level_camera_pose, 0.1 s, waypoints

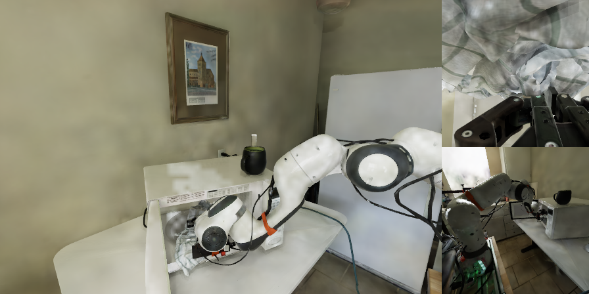R -87 505 822, -19 38 91, -98 3 -22, 9. Camera 624, 0 23 97, 100 1 0
R478626455481538591402503478009

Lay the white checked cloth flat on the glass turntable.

R473627455478536591403501476000
